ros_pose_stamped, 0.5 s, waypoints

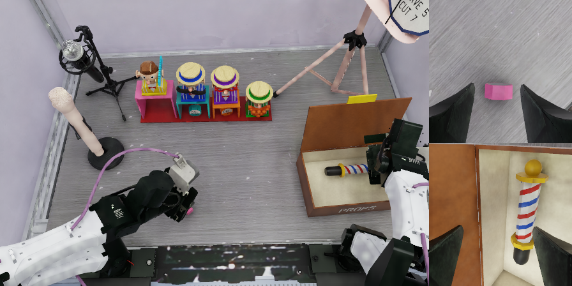R 252 -392 109, 52 -35 -78, -85 -11 -52, 77. L 156 121 91, 55 -54 -64, -70 -71 -1, 50. Camera -167 13 957, 49 3 -87, -2 -100 -4
right_pose: {position: {x: 0.2522, y: -0.3920, z: 0.1087}, orientation: {x: -0.667, y: 0.666, z: -0.328, w: 0.066}}
right_gripper: {position: 0.0770}
left_pose: {position: {x: 0.1563, y: 0.1213, z: 0.0906}, orientation: {x: 0.837, y: -0.346, z: 0.394, w: 0.158}}
left_gripper: {position: 0.0497}

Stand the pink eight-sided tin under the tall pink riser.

right_pose: {position: {x: 0.2525, y: -0.3921, z: 0.1090}, orientation: {x: -0.667, y: 0.665, z: -0.328, w: 0.065}}
right_gripper: {position: 0.0776}
left_pose: {position: {x: 0.1496, y: 0.1301, z: 0.0722}, orientation: {x: 0.841, y: -0.358, z: 0.376, w: 0.151}}
left_gripper: {position: 0.0495}
